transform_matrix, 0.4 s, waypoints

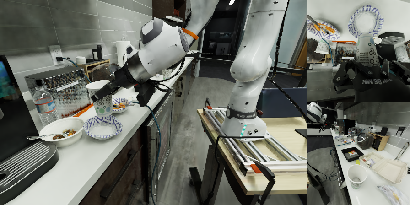R 619 127 176, 81 -18 -55, 23 97 2, 80. Camera 426 613 377, -1 -90 -43, -100 1 0
matrix: -0.534 0.227 0.814 0.619 0.139 0.974 -0.180 0.127 -0.834 0.017 -0.552 0.176; gripper: 0.080

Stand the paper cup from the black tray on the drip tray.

matrix: -0.543 0.068 0.837 0.648 0.034 0.998 -0.059 0.200 -0.839 -0.003 -0.544 0.167
